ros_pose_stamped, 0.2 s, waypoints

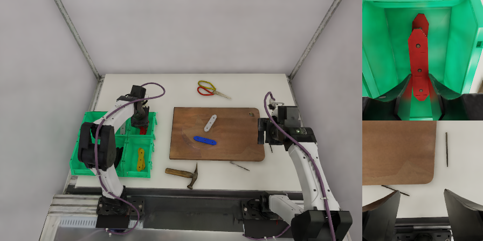R 250 -307 175, 55 -1 -83, -1 -100 0, 70. L 365 246 65, 30 0 -95, -1 -100 0, 24. Camera -153 13 975, 52 4 -85, 3 -100 -3
right_pose: {position: {x: 0.2499, y: -0.3065, z: 0.1755}, orientation: {x: 0.957, y: -0.005, z: 0.289, w: 0.003}}
right_gripper: {position: 0.0698}
left_pose: {position: {x: 0.3649, y: 0.2457, z: 0.0653}, orientation: {x: -0.988, y: 0.005, z: -0.153, w: 0.001}}
left_gripper: {position: 0.0244}

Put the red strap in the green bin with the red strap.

right_pose: {position: {x: 0.2498, y: -0.3065, z: 0.1754}, orientation: {x: 0.958, y: -0.005, z: 0.288, w: 0.003}}
right_gripper: {position: 0.0704}
left_pose: {position: {x: 0.3705, y: 0.2423, z: 0.0427}, orientation: {x: -0.985, y: 0.008, z: -0.171, w: -0.003}}
left_gripper: {position: 0.0000}
